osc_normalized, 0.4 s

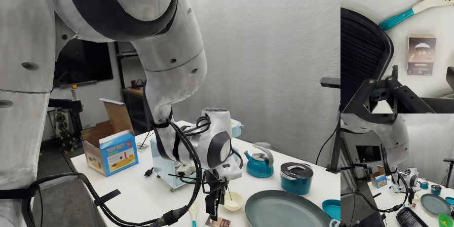R 502 106 78, 0 2 -100, 91 42 0, 71. Camera 109 -275 583, 52 80 -29, 82 -57 -10

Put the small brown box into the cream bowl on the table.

[0.001, -0.002, 0.001, 0.000, 0.000, 0.000, -0.60]
